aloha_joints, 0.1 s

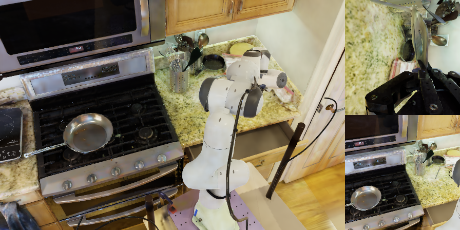R joints -27 9 -30 -124 84 136 -20, 457 -474 327, 81 -5 -59, 58 -12 81, 4. Camera -499 485 1556, 56 -33 -76, -51 -86 0
[-0.470, 0.155, -0.520, -2.159, 1.465, 2.367, -0.348, 0.04]

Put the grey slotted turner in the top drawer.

[-0.547, 0.260, -0.579, -2.120, 1.278, 2.182, -0.100, 0.00]
